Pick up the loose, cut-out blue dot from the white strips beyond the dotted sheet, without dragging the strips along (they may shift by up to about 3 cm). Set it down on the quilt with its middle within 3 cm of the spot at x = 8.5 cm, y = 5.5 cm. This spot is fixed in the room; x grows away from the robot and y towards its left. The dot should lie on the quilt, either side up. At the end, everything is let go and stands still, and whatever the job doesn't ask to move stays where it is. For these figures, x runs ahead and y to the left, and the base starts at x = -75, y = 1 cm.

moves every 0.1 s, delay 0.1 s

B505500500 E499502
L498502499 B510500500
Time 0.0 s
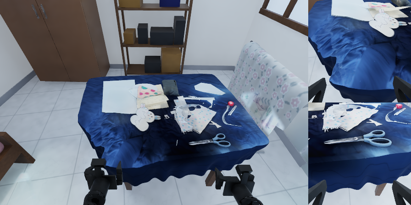C542 R578660322499538592600504500089e571645164 L455653325500534594600500500089e461646167 E500542

L498502500 B515500500
L499502500 B518500500
B519500500
B519500500
B519500500
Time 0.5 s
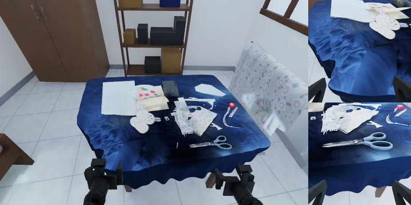C542 R576656325499538592600504499089e568640167 L453649329500534594600500500089e459642170 E500542

B520500500
B520500500
B520500500
B520500500
B519500500
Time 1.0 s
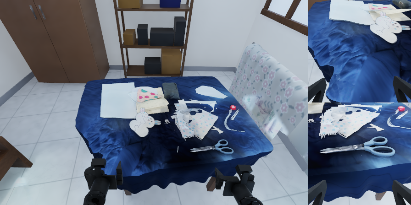C541 R576658325500538592600504499089e567643167 L453651329500534594600500500089e458644170 E500542

B519500500
B519500500
B519500500
B520500500
B520500500
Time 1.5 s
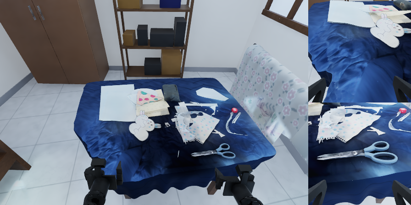C542 R576659325499538592600504499089e568644167 L454652329500534594600500500089e459645170 E500542

B520500500
B519500500
B519500500
B519500500
B519500500
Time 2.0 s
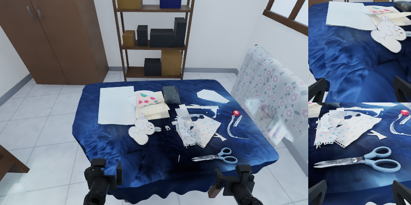C542 R576660324499538592600504500089e569645166 L454653327500534594600500500089e460646168 E500542

B520500500
B520500500
B520500500
B520500500
B519500500
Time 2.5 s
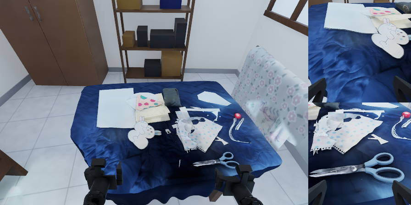C542 R576660323499538592600504500089e569645164 L453653325499534594600500501089e460646167 E500542

B519500500
B519500500
B519500500
B520500500
B520500500
